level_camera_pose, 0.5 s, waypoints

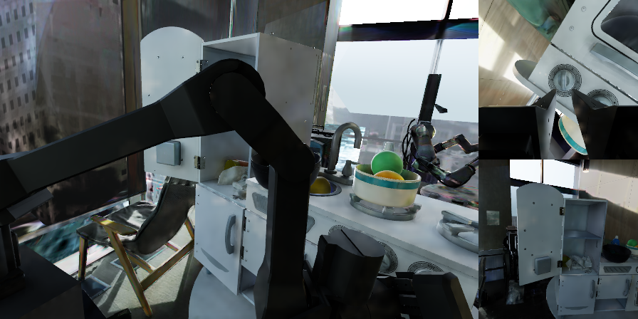R 281 266 342, 88 9 47, -44 56 71, 20. Camera 674, 1 24 97, 100 -6 0
R570566335588509547456556571020

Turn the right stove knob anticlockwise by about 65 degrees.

R574568337588509547456555571019
